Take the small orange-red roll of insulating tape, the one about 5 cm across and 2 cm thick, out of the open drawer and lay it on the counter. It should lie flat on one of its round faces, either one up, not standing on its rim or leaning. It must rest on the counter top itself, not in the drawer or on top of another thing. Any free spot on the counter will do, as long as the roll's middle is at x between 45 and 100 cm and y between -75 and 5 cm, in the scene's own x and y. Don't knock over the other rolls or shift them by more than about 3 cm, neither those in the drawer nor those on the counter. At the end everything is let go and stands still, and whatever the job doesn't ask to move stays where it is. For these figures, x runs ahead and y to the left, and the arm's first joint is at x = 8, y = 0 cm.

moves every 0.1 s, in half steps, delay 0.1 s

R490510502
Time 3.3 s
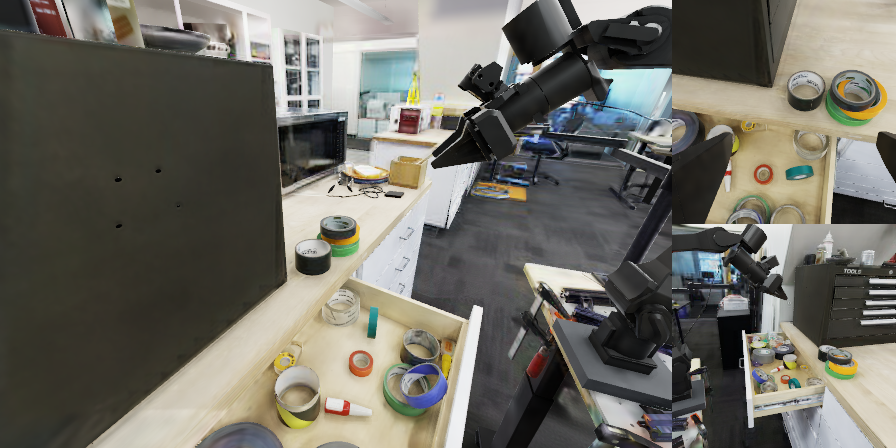C526 R541525363426564522531502595086

R462540504496502496500
R433586505490506488500
R410628502487510485500
R402666491487512480500
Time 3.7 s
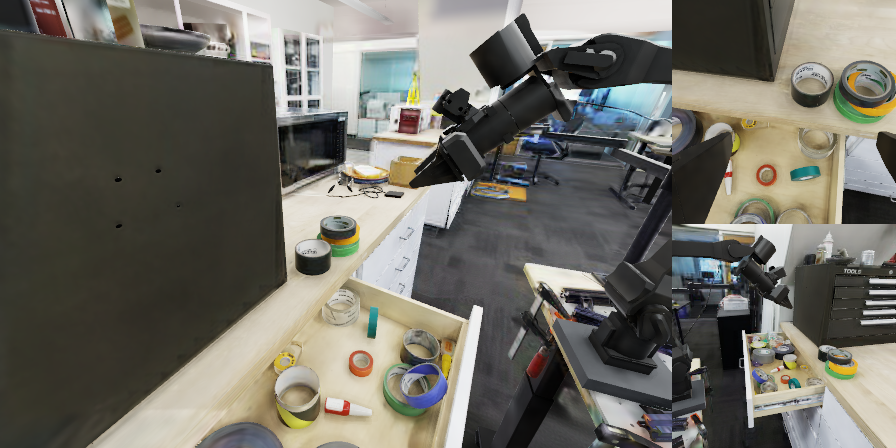C526 R529540363432570521534505594086

R407700481488514479500
R427720468489514477500
R453728459491514478500
R483720454495514479500
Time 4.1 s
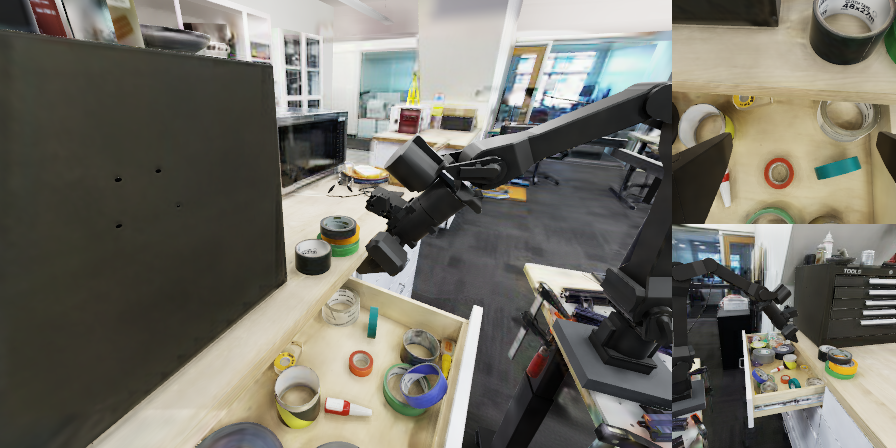C526 R515589356448582522545504589086

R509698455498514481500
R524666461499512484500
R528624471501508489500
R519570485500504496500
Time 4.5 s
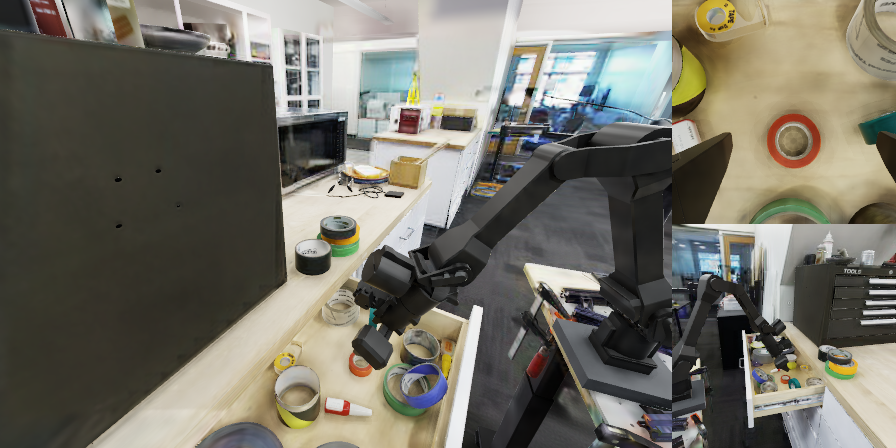C526 R519618349458587525551500586086

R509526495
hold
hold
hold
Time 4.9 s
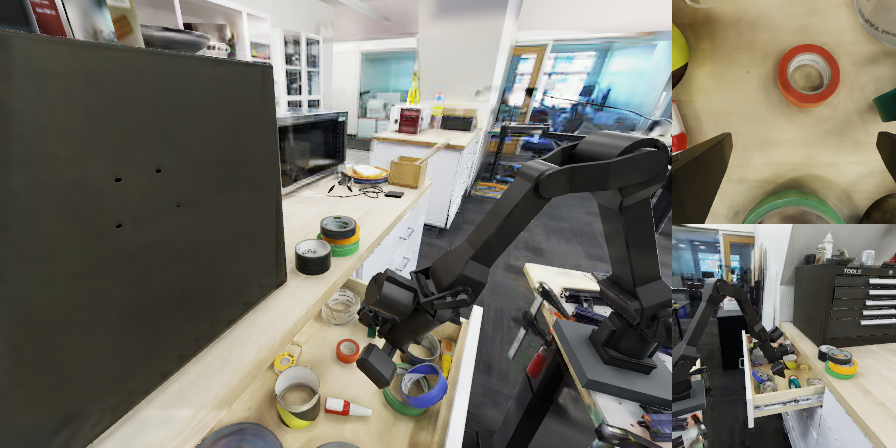C526 R520621348458587526551499586086

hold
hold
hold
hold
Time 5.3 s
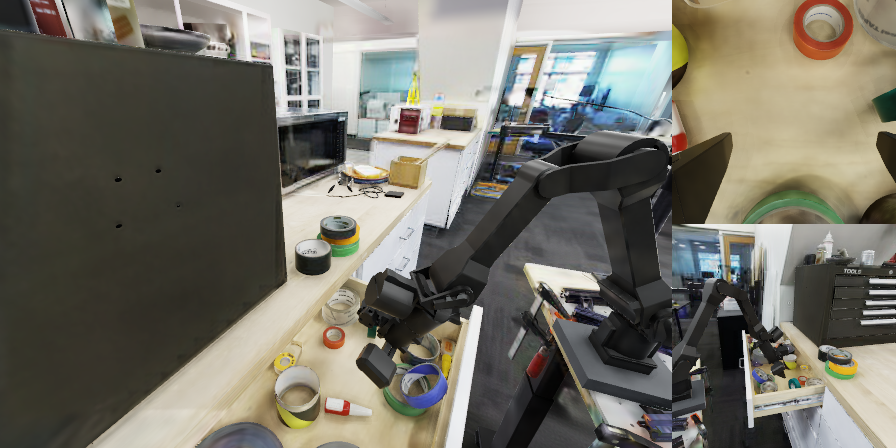C526 R520621348458587526551499586086

hold
R488500505503510504480
R476500513505518507480
R471502513505520507492
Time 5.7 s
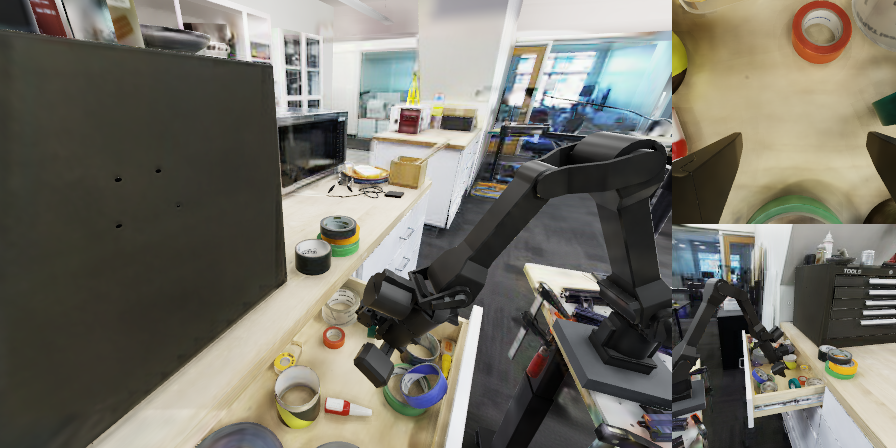C526 R518621349458586530556499583058

R482500509504512504507
R484500510505516507500
R482502513506522510500
R482502513505522509500
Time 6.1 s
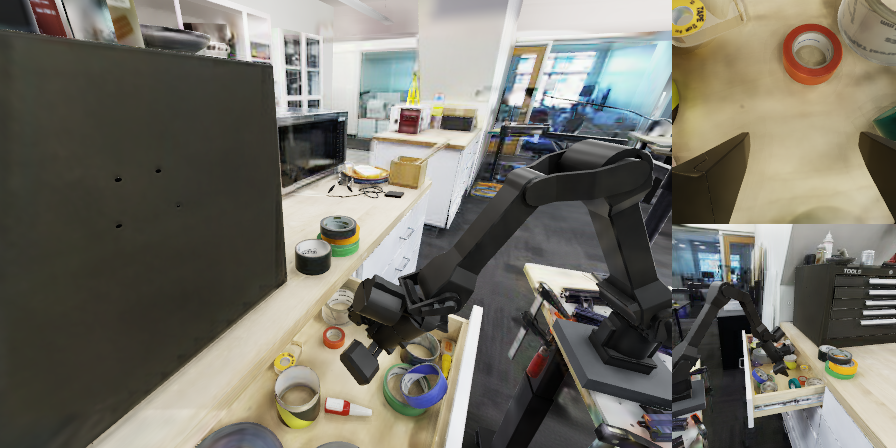C526 R514621352458582538566499575065

R490500506503510504500
hold
hold
hold
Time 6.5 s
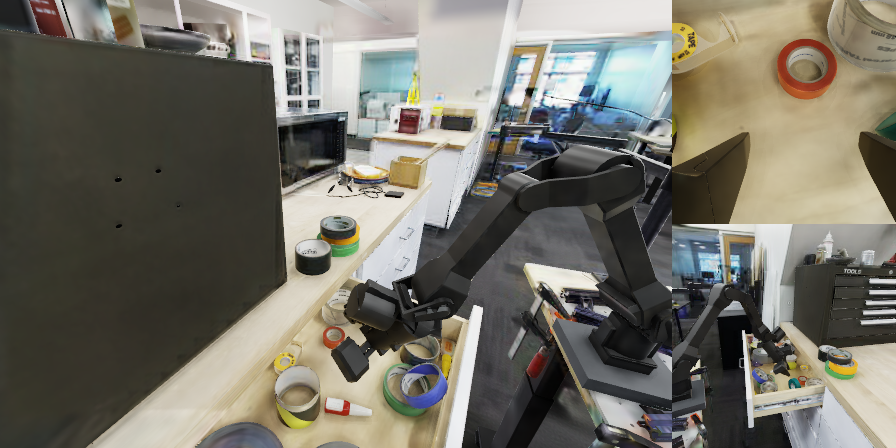C526 R513621353458581541569499572065

hold
R493502505504488500465
R486502511508476497465
R487500513508476497479
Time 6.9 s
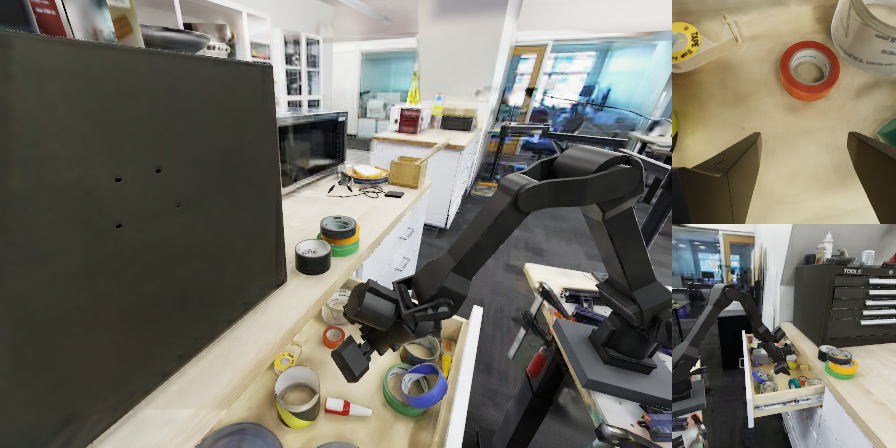C526 R511622354455580539562496579028

R490502511508474497500
R490504511508472497500
R491504509508476497500
R491502509508478497500
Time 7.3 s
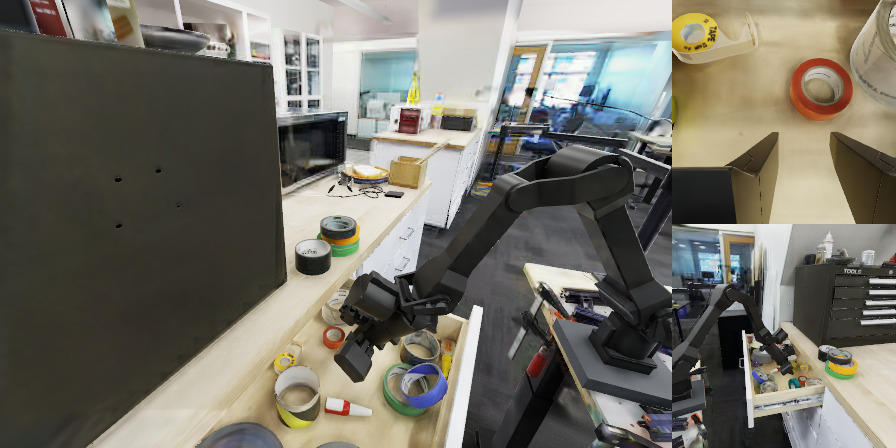C526 R509622356450579535548492587030

R492504507508478497500
R492504507508476497500
R497504505505484498500
R497502505504486497500
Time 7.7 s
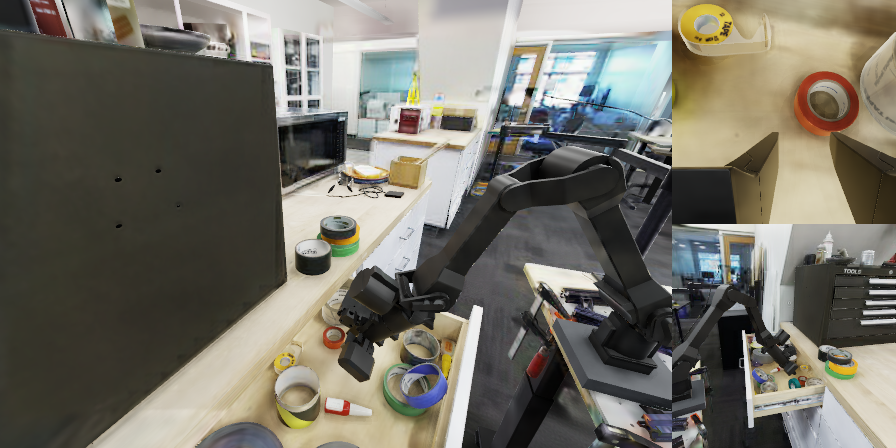C526 R508623356446579531535487593030

R496504507505486498500
R494504508505484498500
R493504505505484498500
R494502504505486498500
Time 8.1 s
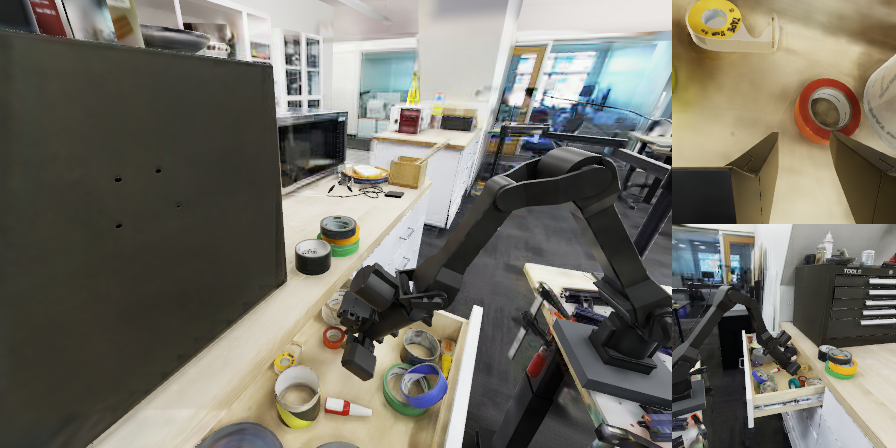C526 R507624357445579527525484596030

R495502506504488500500
R493502505503488499500
R496504509504488497500
R494502508504488500500
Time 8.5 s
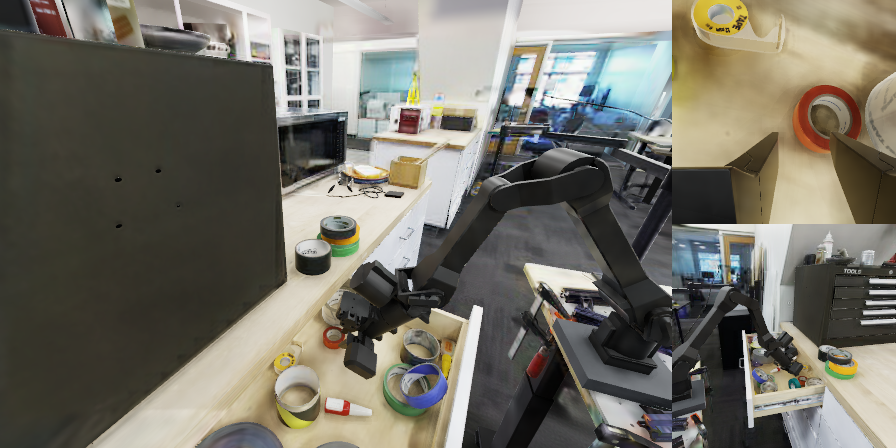C526 R506625358443579523515482597030

R495504506504488500500
R495504506505488498500
R496502504503492499500
hold
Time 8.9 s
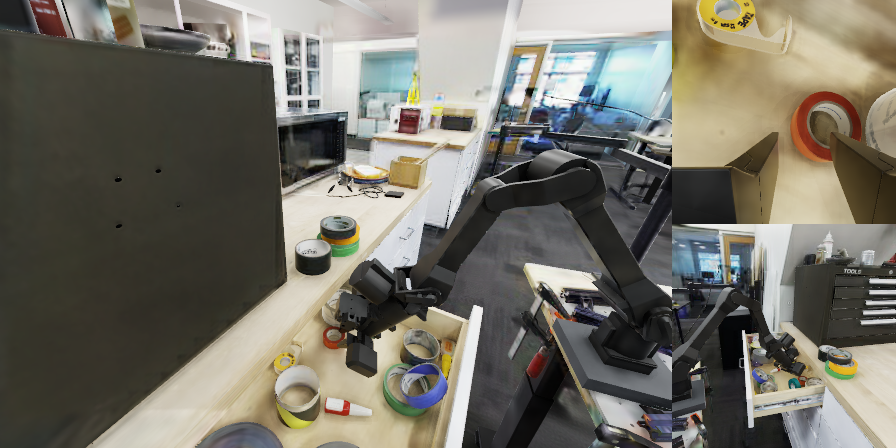C526 R505625359442578522508479597030

hold
hold
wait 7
R496506503
R493510505
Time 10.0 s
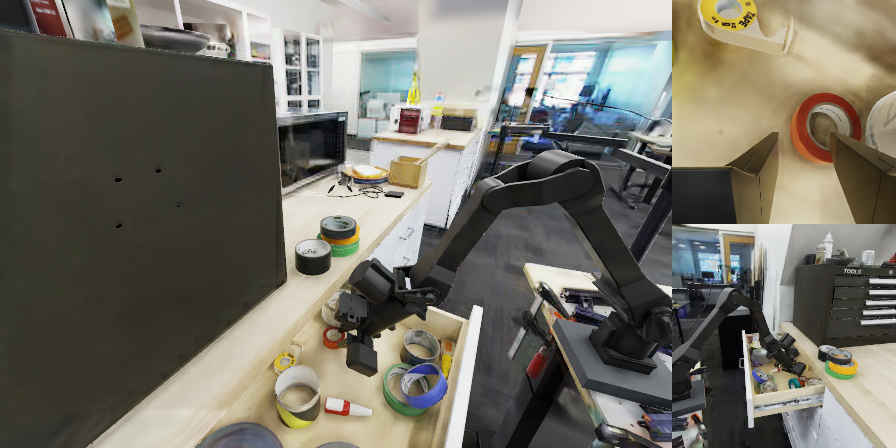C526 R505626359442578521508479598030

R489510504
R490508506
R493508505
R493506505501498498500
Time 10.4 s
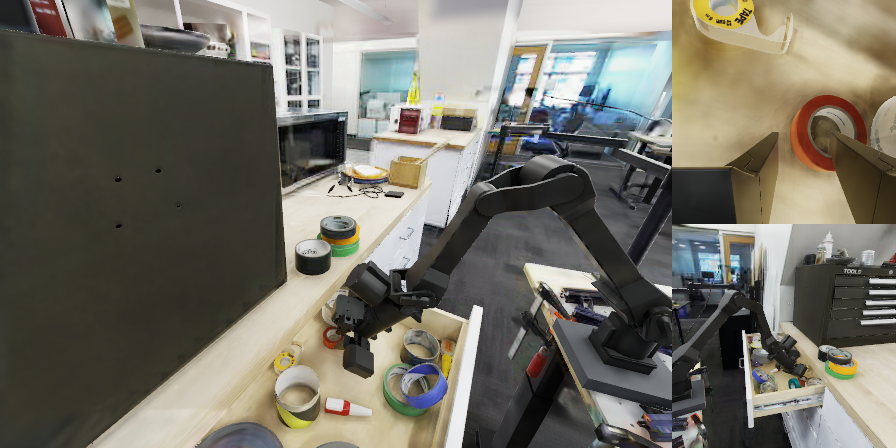C526 R503628361442578521508480598030

R495506502
R495506502
R494506504
R492506503
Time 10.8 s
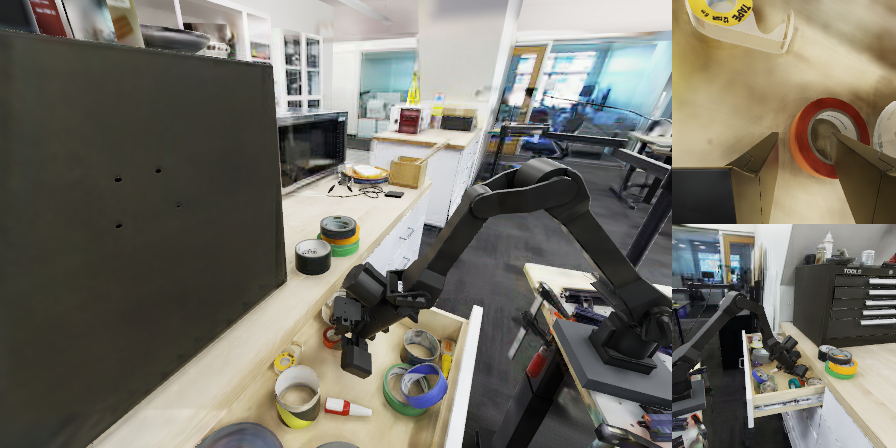C526 R502629361442579521507479598030

R494506504
R495508502
R495508502
R492504503
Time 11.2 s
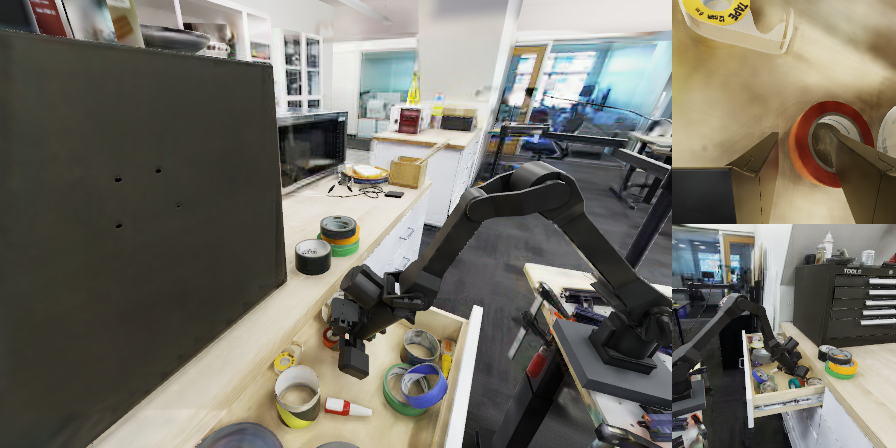C526 R501631361442579521507479598030

R495506502
R494506504
R496506500
R497504501
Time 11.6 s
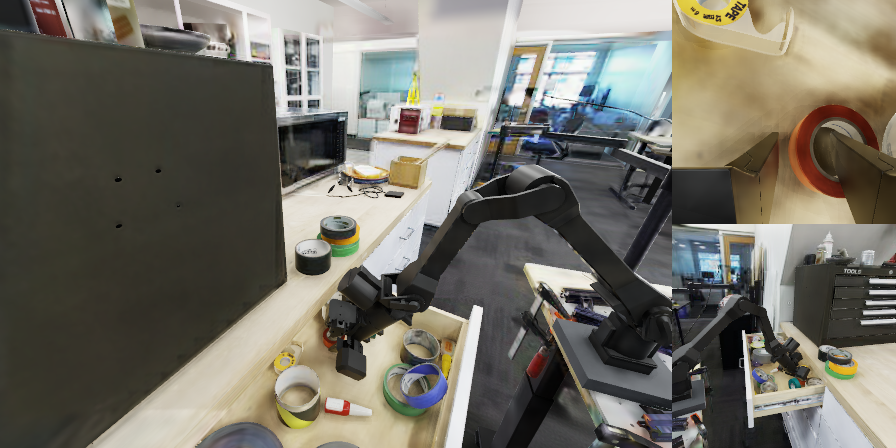C526 R500632362442579521507479598030

hold
hold
hold
R499498502500500500470
R498498499500500500470
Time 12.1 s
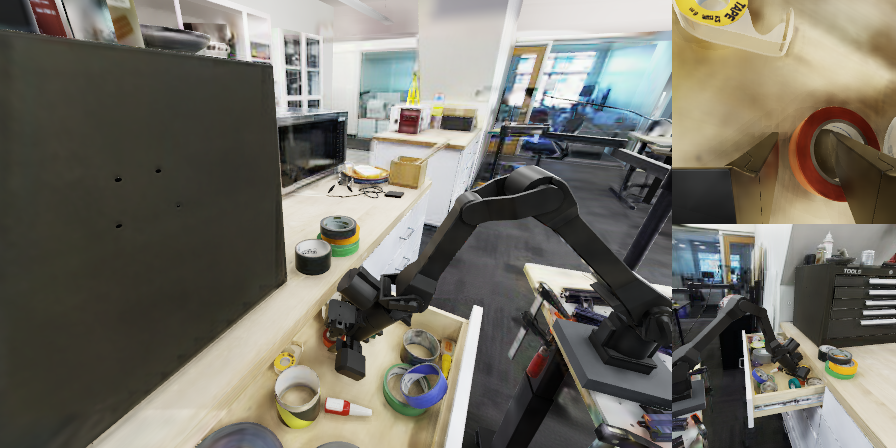C526 R500632362442579521507479598016

R499500502500500500484
R500502500500500500488
R500500500500500500488
R500500500500500500488
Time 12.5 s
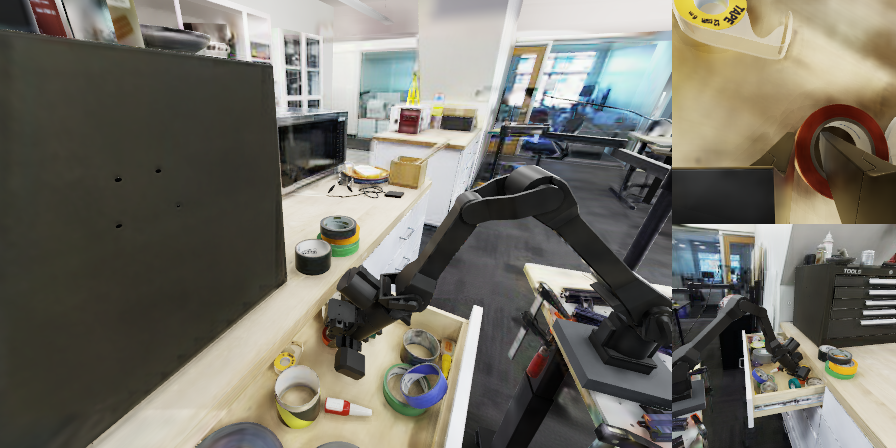C526 R499632362442578521507479598013

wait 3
R512480490
R522460482
R541430480499502502490
R553408484499504502490
R559402511495510502490
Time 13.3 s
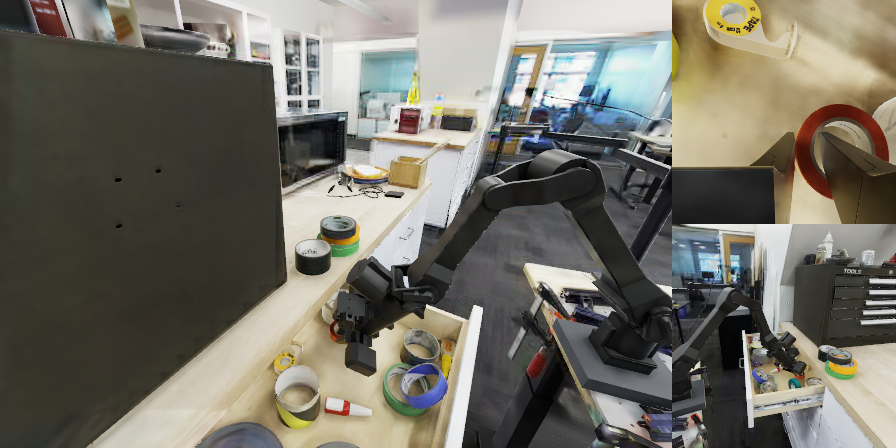C526 R507619358442579521508480598013

R559406538490516502490
R557416564487520505490
R556424572487522505490
R555428579487522505490
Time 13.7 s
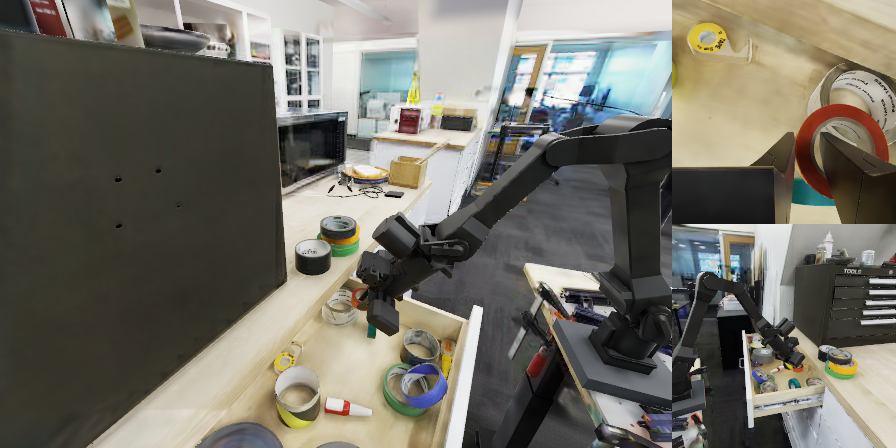C526 R519600371443579523523489597013

R556426577487522505490
R556426577487522505490
R554426576487520505490
R548434571489516504490
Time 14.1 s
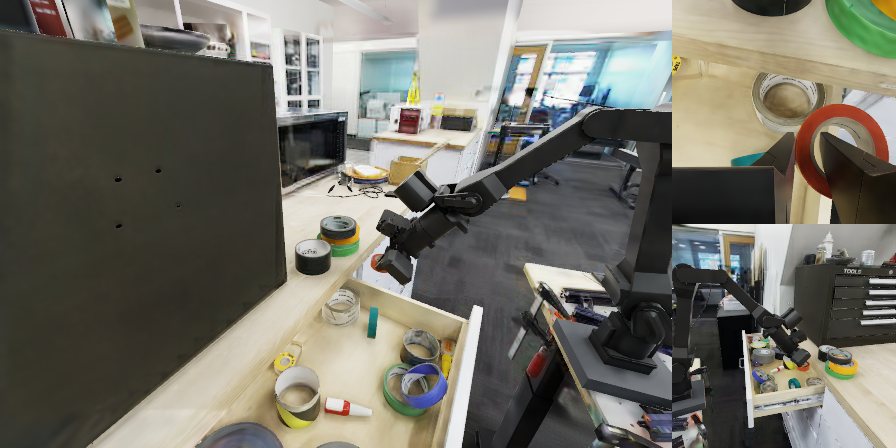C526 R530586387445580524538499593013

R542440563492514503490
R523466534497508501490
R508486511
hold
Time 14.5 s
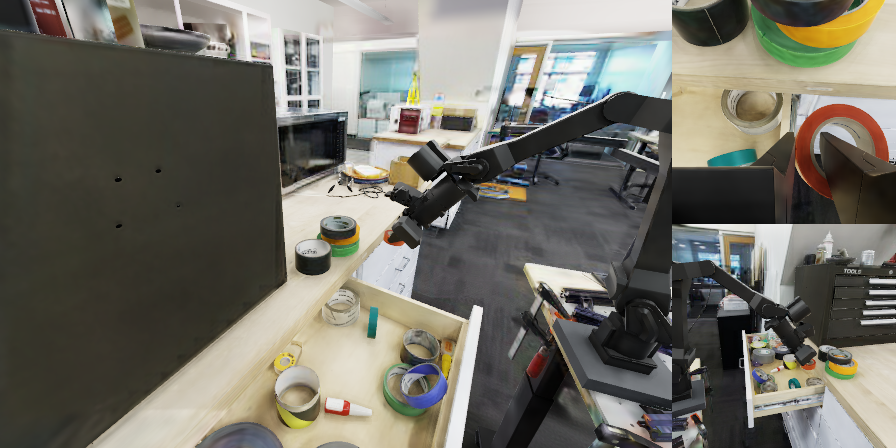C526 R533580393445580524542501591013

hold
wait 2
R497498505
R489498517
R483496539498502499490
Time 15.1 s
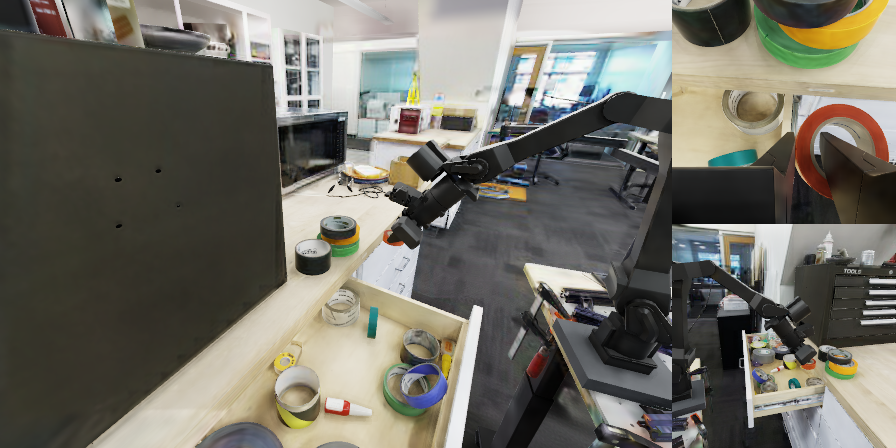C526 R532580395445580525542501591013

R477496556499504497490
R472496571499506497490
R472502584497508496490
R474506592497508496490
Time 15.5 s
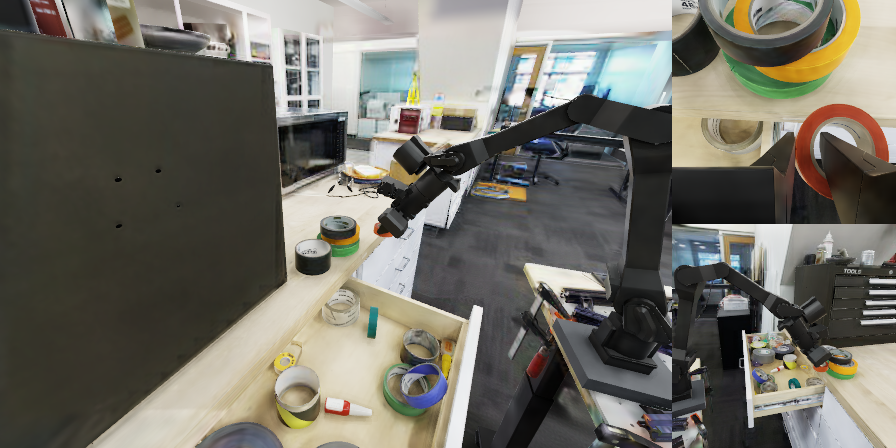C526 R527580410448582526546502589013

R478510598497506496490
R485516602498508495490
R490520600500508496490
R496526594499508497490
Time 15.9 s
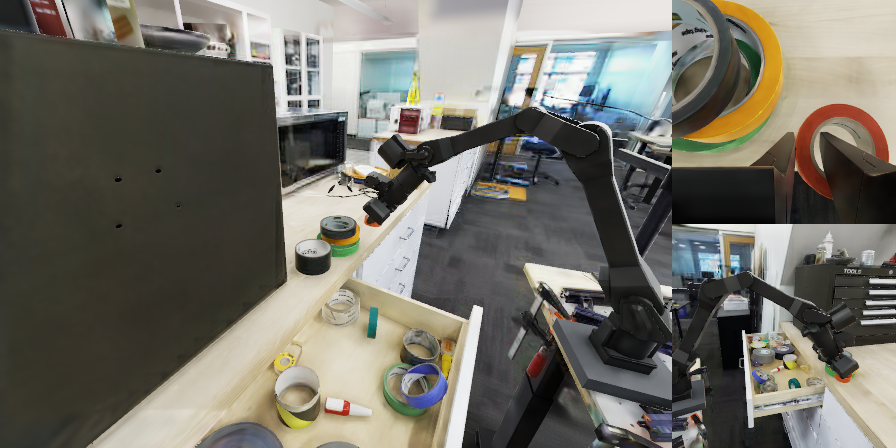C526 R524583428452583527551502586013

R501526588498506499490
R507526575497506496490
R508526560
R507518544
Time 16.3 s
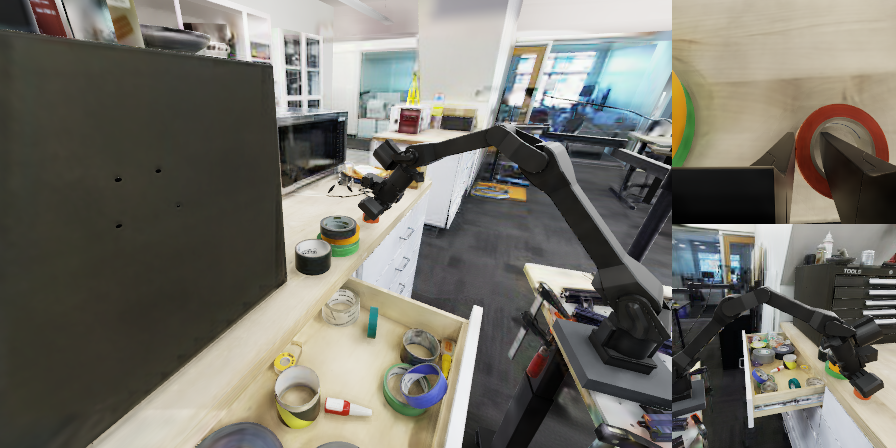C526 R525590444455585527554502584013

R505512527500502500490
R501504512
R503502504
hold
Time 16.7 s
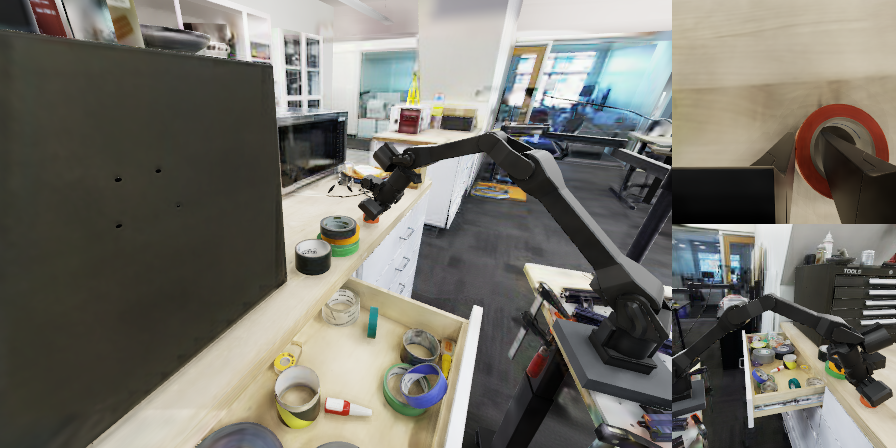C526 R525591446455585527554502584013

hold
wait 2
R501502503
R499506502
R500508500
